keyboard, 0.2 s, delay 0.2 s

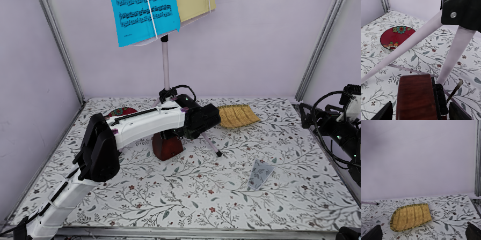R 402 382 502, -16 -1 99, 97 19 16, 91. L -56 497 575, -46 49 74, 85 -1 52, 63. Camera 653, -1 65 76, 100 1 0

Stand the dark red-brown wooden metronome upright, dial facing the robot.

L> f2
